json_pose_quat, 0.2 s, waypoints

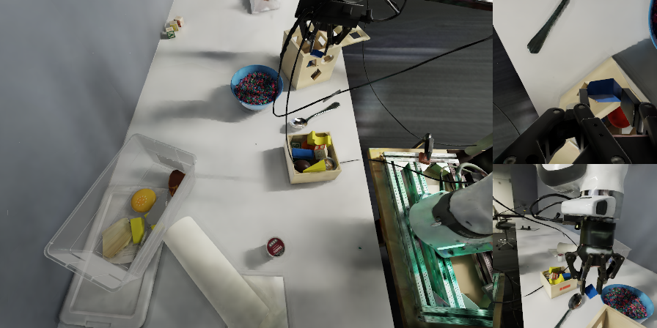R 425 362 184, 7 -6 -100, 31 95 -4, 38. Camera -180 526 627, 45 5 -89, 6 -100 -2
{"arm": {"position": [0.425, 0.362, 0.184], "rotation": [0.042, 0.154, 0.987, -0.026], "gripper": 0.038}}

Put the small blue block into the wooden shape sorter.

{"arm": {"position": [0.472, 0.365, 0.194], "rotation": [0.026, 0.176, 0.984, -0.015], "gripper": 0.000}}
